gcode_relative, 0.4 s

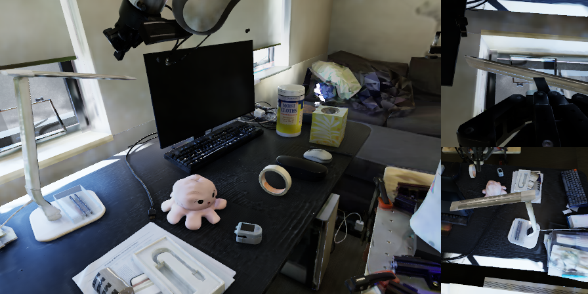R 774 137 418, 72 -2 -69, 1 100 -2, 0. Camera 155 610 496, 50 -74 -44, -84 -54 -5

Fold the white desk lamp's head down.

G91 G1 X46.5 Y1.9 Z-6.4 A0.2 B-4.5 C-0.7 S0.4
